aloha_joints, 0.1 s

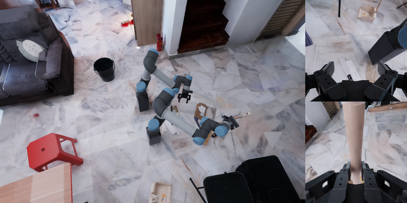R joints -234 -87 87 -106 -36 -54, 593 -499 779, 75 34 -57, 25 -94 -24, 18. L joints -215 -78 114 -130 -135 63, 398 -83 484, -37 -61 -70, -93 26 26, 85. Camera -175 -786 1945, 15 48 -86, 96 -29 0
[-3.759, -1.359, 1.994, -2.276, -2.359, 1.094, 1.00, -4.087, -1.524, 1.520, -1.844, -0.634, -0.935, 0.21]

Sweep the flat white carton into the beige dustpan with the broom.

[-3.759, -1.359, 1.994, -2.276, -2.359, 1.094, 1.00, -4.040, -1.709, 1.653, -1.650, -0.625, -1.066, 0.00]
